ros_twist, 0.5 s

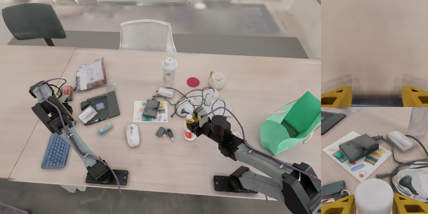R 263 -83 161, 65 66 -37, 71 -71 -2, 27. L 325 631 25, -4 -2 -100, 9 -100 2, 42. Camera -139 36 912, 53 3 -85, 6 -100 0

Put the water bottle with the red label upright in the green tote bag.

right_twist: {linear: {x: 0.000, y: 0.000, z: -0.005}, angular: {x: -0.01, y: 0.00, z: 0.00}}
right_gripper: {position: 0.004}
left_twist: {linear: {x: -0.002, y: -0.001, z: -0.012}, angular: {x: -0.01, y: 0.03, z: -0.01}}
left_gripper: {position: 0.042}
